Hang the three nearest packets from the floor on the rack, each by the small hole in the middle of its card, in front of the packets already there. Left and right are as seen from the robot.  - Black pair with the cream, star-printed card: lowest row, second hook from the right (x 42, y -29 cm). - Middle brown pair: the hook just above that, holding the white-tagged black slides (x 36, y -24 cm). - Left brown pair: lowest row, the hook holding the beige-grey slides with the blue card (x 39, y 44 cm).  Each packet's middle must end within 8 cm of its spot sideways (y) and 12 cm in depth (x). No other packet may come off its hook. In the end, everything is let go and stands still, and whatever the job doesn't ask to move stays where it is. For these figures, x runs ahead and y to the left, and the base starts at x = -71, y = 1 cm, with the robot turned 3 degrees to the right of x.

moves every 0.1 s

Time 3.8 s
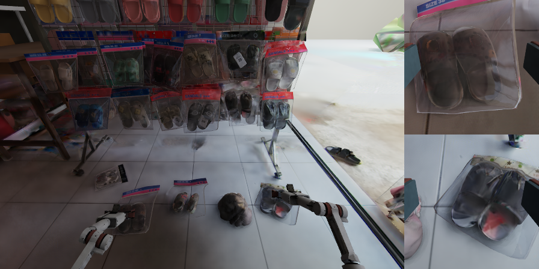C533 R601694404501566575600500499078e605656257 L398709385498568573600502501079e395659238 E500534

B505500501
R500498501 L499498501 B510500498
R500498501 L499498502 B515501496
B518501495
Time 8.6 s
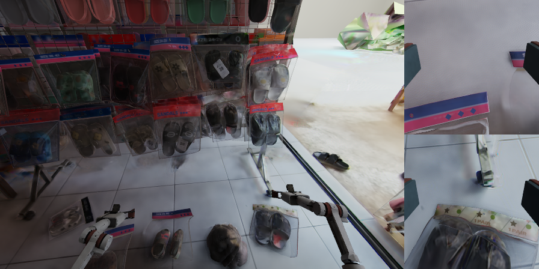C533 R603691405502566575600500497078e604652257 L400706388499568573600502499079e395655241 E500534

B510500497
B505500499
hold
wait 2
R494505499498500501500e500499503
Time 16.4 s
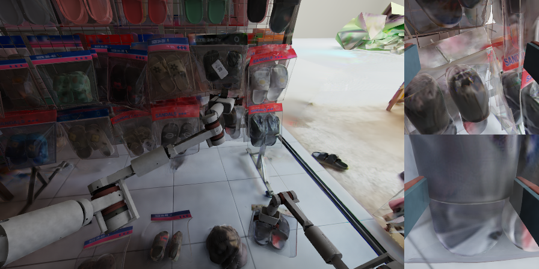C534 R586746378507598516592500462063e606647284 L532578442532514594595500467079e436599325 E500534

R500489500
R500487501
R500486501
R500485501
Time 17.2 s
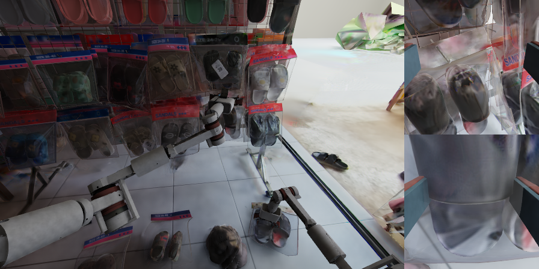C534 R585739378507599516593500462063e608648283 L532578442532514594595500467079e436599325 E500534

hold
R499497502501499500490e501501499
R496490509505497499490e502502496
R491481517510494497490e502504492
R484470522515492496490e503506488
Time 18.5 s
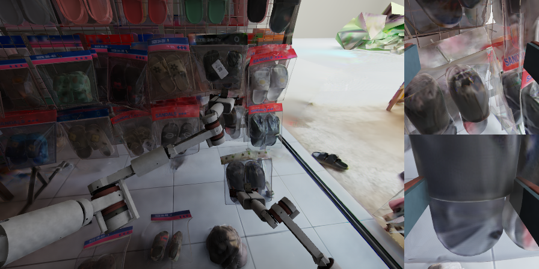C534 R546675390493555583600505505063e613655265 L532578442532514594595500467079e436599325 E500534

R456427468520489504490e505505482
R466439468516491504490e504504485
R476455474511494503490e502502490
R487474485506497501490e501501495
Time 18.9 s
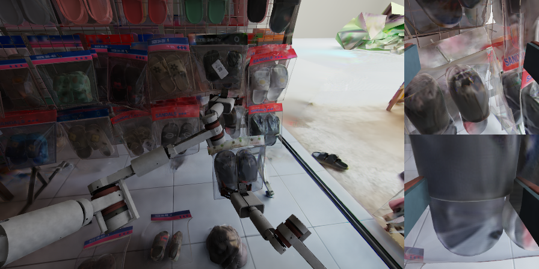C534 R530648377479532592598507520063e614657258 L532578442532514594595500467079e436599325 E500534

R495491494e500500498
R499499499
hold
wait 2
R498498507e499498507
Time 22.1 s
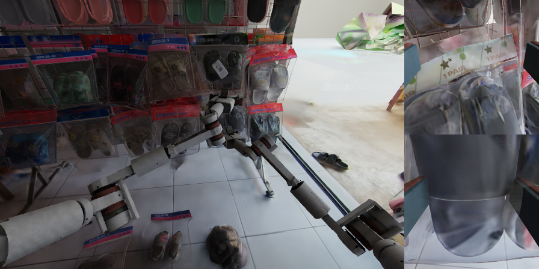C534 R524624437478531592598506521063e604628308 L532578442532514594595500467079e436599325 E500534

R502502504
R501503503e491507494
R500503503e488509493
R499504503
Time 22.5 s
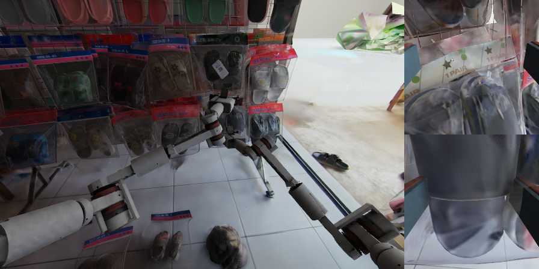C534 R525626439478531593598506521063e602630306 L532578442532514594595500467079e436599325 E500534

R499503503
R500503502
R499502503e492505496
R499502504e490505496
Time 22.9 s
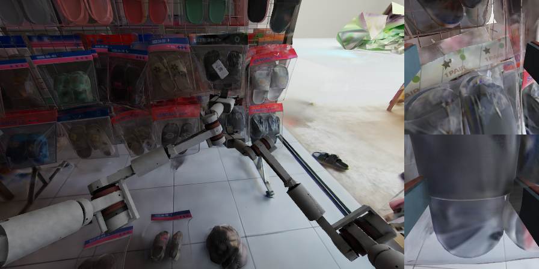C534 R525627441479531593598506521063e600631306 L532578442532514594595500467079e436599325 E500534

R498502503
R499502503
R499502504
R499502503
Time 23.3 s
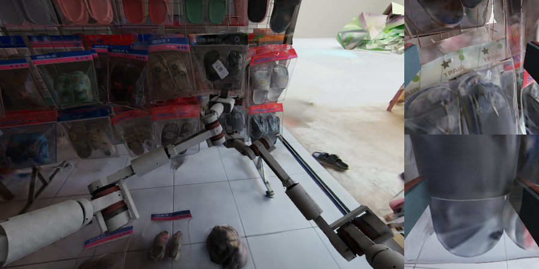C534 R525627442478531593598506521063e598631306 L532578442532514594595500467079e436599325 E500534

R499500501e494504496
R500500500e495504496
hold
hold
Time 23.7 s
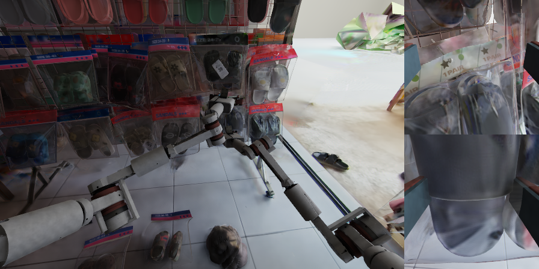C534 R524627443478531593598506521063e597632305 L532578442532514594595500467079e436599325 E500534

hold
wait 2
R500500500500500500516
R500500500500500500516
R500500500500500500514
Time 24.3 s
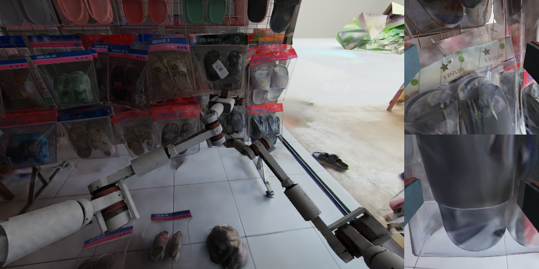C534 R524627443478531593598506521075e597632305 L532578442532514594595500467079e436599325 E500534

R500501499500500500505
hold
hold
hold
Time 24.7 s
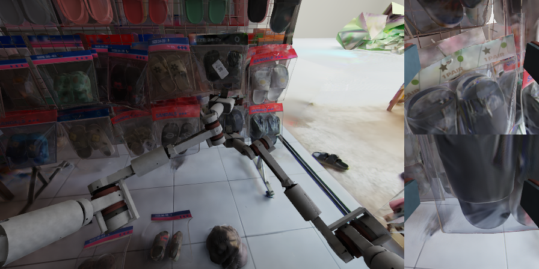C534 R524627442478531593598506521077e597632305 L532578442532514594595500467079e436599325 E500534

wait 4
R501498495e502503497
R504493481e508508491
R508488465e514514485
R512486457e517516481
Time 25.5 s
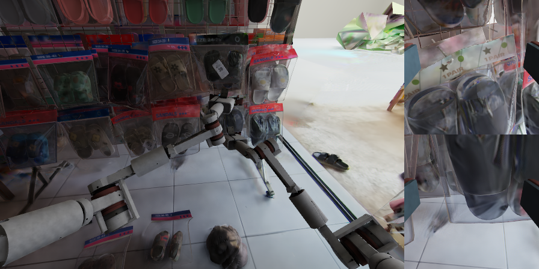C534 R525622432478530593597506522077e600635301 L532578442532514594595500467079e436599325 E500534

R512487459e516514482
R508492472e511509488
R503498489e504504495
hold
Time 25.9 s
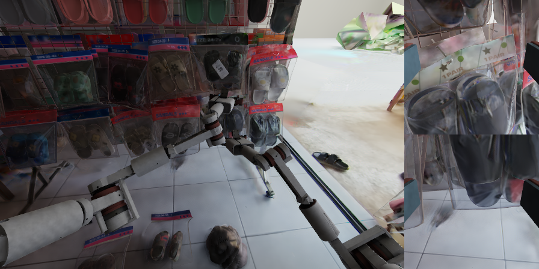C534 R528619422478530593597506522077e604639297 L532578442532514594595500467079e435599325 E500534

hold
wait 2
L498500498e497502500
L492499494e491507500
L484498487e484513499
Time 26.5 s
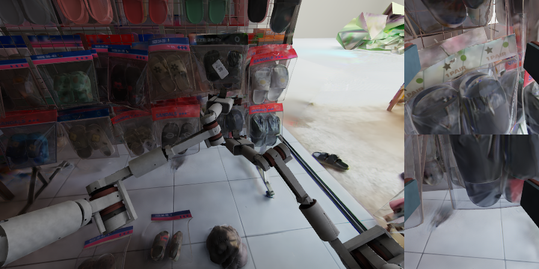C534 R528619422478530593597506522077e604639297 L531577441532514594595501468079e434600325 E500534

L477498479500499499500e478518498
L473498473e473521497
L470501468e469522495
L467503464e468522494
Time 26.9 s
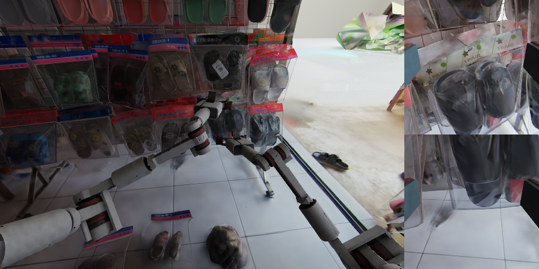C534 R528619422478530593597506522077e604639297 L517577428531513594595500469079e421609323 E500534

L468504463499501500500e469521492
L470505464498501501500e472519492
L474505468e476515492
L480504474499501500500e481511493
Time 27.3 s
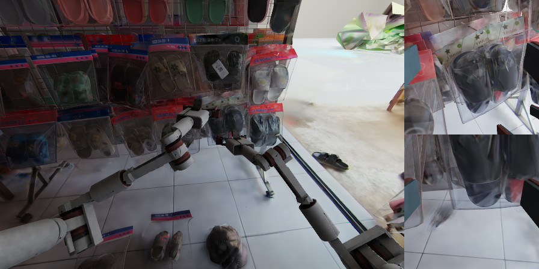C534 R528619422478530593597506522077e604639297 L505578413532516593595500468079e410616321 E500534

L488503484e488507496
L496502495e496502498
hold
hold
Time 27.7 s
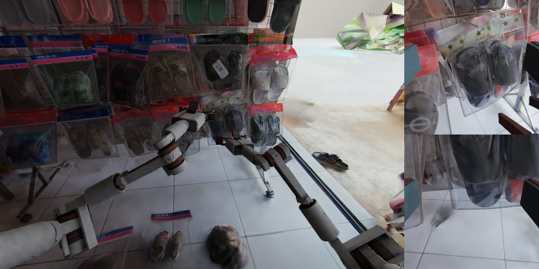C534 R528619422478530593597506522077e604639297 L503579410532516593594500467079e408618320 E500534

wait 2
L498514502497501501500e495502499
L491554505490501503500e485511492
L479605506481501505500e472522482
L466648498473502507500e461530472
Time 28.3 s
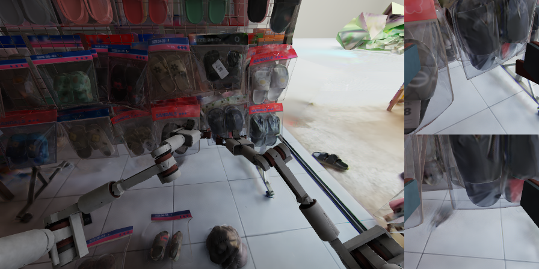C534 R528619422478530593597506522077e604639297 L497612412533537587594498465079e399624315 E500534

L452676481468501507500e453533463
L468605483481500503500e471519477
L460608469479499503500e469517473
L439658440467498503500e454522458
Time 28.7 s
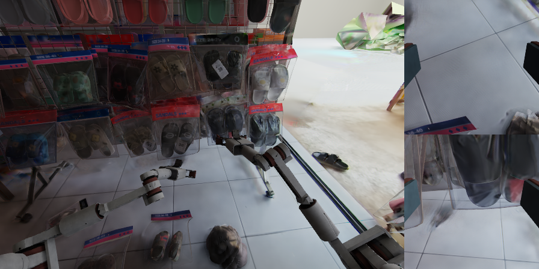C534 R528619422478530593597506521077e604639297 L479671399530570565594490467079e383634302 E500534

L455604457479498503500e470514471
L455590449481497502500e471510471
L438619419472495500500e460510460
L456575446482497502500e474506474
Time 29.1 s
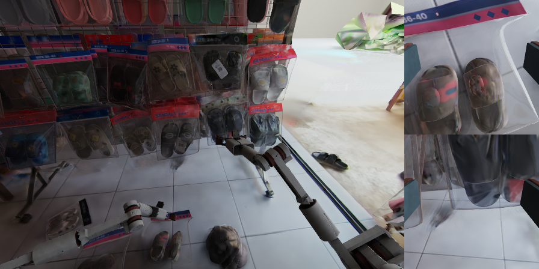C534 R528619422478530593597506522077e604639297 L458714375526588539595483476079e369639288 E500534

L464554453486497501500e480503479
L460560442484495500500e476501475
L466544455488496501500e482500481
L487515483496499500500e493500493
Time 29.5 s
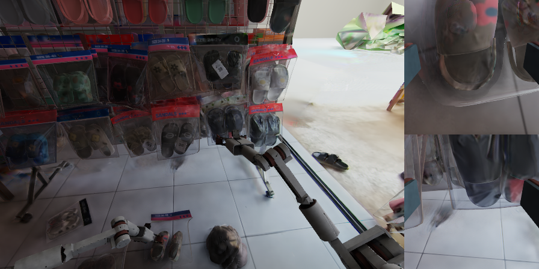C534 R528619422477530593597506522077e604639297 L442735355523595522597480485079e360640280 E500534

L498502497
hold
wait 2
R498485504502499501500e496497503
R491446511508497502500e485490513
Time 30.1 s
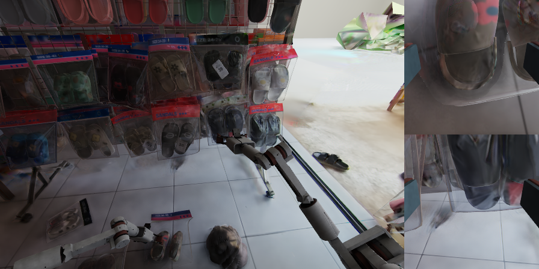C534 R529618423478530593597506522077e603639297 L443735355523595522597480485079e360640280 E500534

R484400517514496503500e472479524
R481362516519495505500e460469532
R484339507522494506500e454461533
R491336495523494506500e453456531
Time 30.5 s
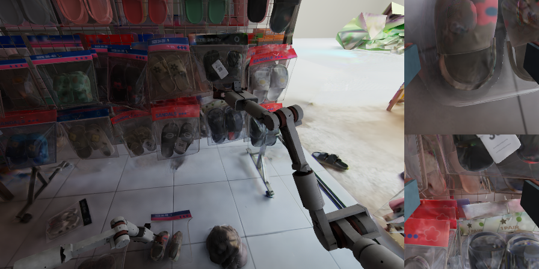C534 R522554428468498595595502532077e586624311 L443735355523595523597480485079e360640280 E500534

R497344485523495507500e454454525
R502370479519496506500e460458518
R504403479514497505500e469466512
R503443486509499504500e481480506
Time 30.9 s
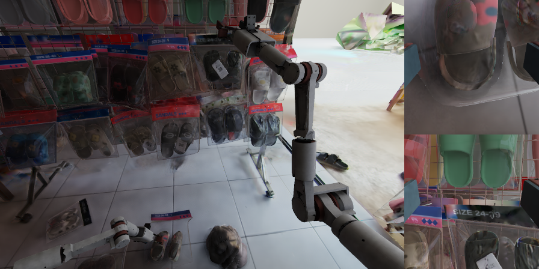C534 R522504421465470589593500537077e571608318 L443735355523595523597480485079e360640280 E500534

R501479494503500501500e493493502
R500497499
hold
hold
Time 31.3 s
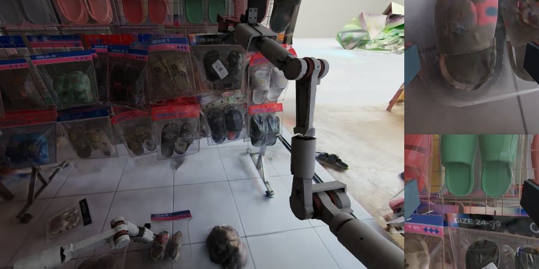C534 R522501420465470589593500537077e570607319 L443735355523595523597480485079e360640280 E500534

hold
L500508500e503502500
L500521500e508505499
L500523500e508505499
L500512499e505503500
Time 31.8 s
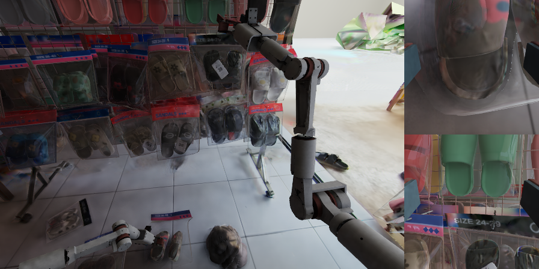C534 R522501420465470589593500537077e570607319 L442742355523595523597480485079e362641279 E500534

hold
hold
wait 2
L502505501
L503511502
